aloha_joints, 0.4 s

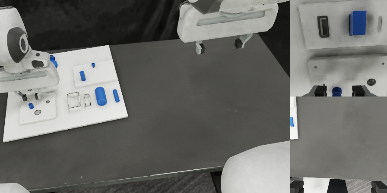R joints 0 -38 1 -158 0 120 45, 334 -242 320, 1 -2 -100, 2 -100 2, 78. L joints 5 32 -2 -121 3 137 45, 515 278 45, -27 0 -96, 2 -100 0, 29. Camera -122 5 700, 66 -11 -75, -17 -99 0
[0.088, 0.554, -0.039, -2.106, 0.047, 2.386, 0.779, 0.38, 0.007, -0.669, 0.017, -2.756, -0.006, 2.099, 0.791, 1.00]

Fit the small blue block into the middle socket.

[0.092, 0.419, -0.030, -2.376, 0.038, 2.773, 0.737, 0.39, 0.007, -0.669, 0.017, -2.756, -0.006, 2.099, 0.791, 1.00]
